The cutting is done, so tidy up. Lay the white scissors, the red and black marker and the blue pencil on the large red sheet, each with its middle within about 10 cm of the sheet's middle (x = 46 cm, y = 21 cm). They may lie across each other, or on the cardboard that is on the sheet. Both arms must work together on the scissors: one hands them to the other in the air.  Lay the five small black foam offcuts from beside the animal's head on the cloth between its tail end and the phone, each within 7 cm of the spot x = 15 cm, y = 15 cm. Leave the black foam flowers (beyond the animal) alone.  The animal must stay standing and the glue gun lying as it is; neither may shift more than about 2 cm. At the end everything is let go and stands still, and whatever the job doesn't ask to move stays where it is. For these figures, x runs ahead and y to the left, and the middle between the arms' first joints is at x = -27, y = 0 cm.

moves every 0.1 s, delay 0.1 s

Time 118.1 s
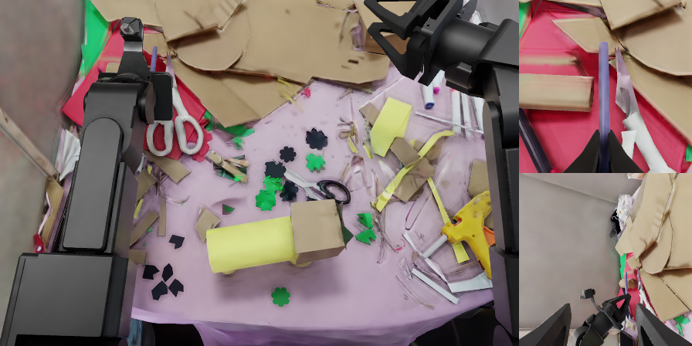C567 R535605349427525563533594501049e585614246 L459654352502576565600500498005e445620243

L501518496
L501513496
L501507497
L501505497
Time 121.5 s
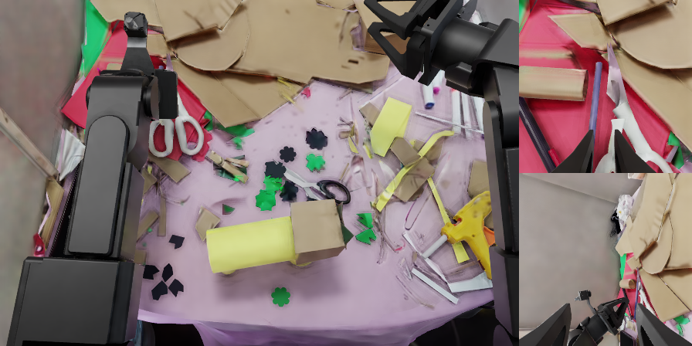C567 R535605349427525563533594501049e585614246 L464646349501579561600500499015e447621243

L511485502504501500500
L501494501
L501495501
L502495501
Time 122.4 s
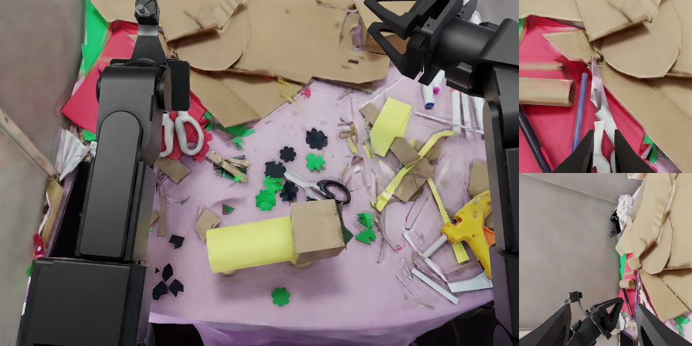C567 R535605349427525563533594501049e585614246 L466642349501577564600500498015e449621243

hold
hold
hold
hold
hold
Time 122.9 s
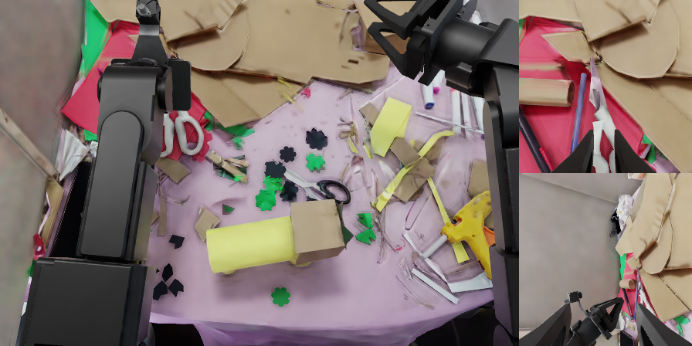C567 R535605349427525563533594501049e585614246 L467642349501577564600500498015e450621243

hold
hold
hold
hold
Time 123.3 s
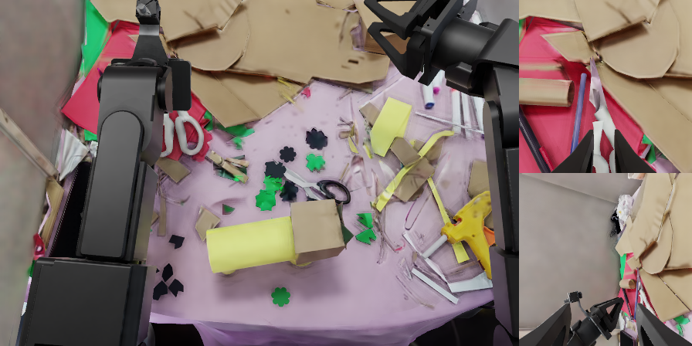C567 R535605349427525563533594501049e585614246 L467642349501577564600500498015e450621243

hold
hold
hold
hold
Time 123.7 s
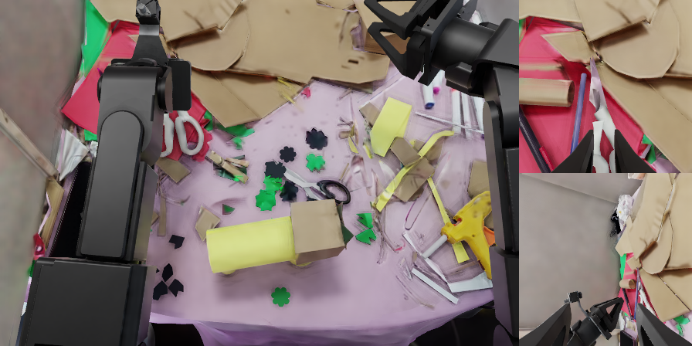C567 R535605349427525563533594501049e585614246 L467642349501577564600500498015e450621243

done
